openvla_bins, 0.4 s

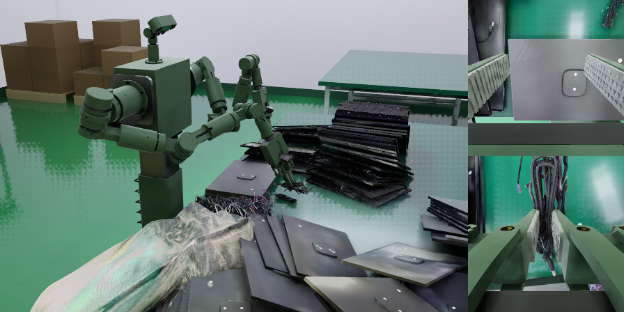R 228 104 1933, 43 79 44, -62 61 -50, 14. L 150 -91 2165, 20 94 27, -34 32 -88, 82. Camera 871, 0 -94 -34

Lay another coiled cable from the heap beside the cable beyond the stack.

128 137 131 128 128 128 29 128 128 128 128 128 128 254
